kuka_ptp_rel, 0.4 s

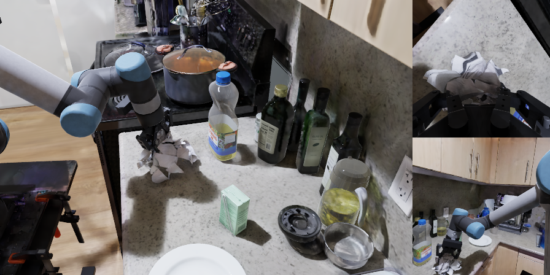R joints -184 -83 120 -136 -78 217, 515 149 82, 16 20 -97, 62 74 26, 45. Camera 578 -691 719, 7 80 -60, 100 -9 0

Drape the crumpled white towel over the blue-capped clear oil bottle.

PTP_REL {A1 0.11, A2 0.11, A3 -0.09, A4 -0.04, A5 0.02, A6 0.03}
GRIP(1.5)
